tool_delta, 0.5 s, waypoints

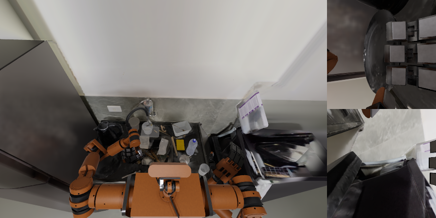R 468 994 445, 2 61 79, -100 3 -1, 114, tips -129 -30 147, -227 -162 111, -204 -195 108, -175 -220 96. L -291 1055 411, -87 -10 -47, -41 68 61, 16, tips -133 67 122, -113 86 118, -88 110 116, -65 133 105. Camera 1258, 2 74 68, 100 -3 0

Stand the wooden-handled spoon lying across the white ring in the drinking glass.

R500500500500500500500t500500500i500500500m500500500r500500500 L501497419467496482499t500500500i500500500m500500501r500500500
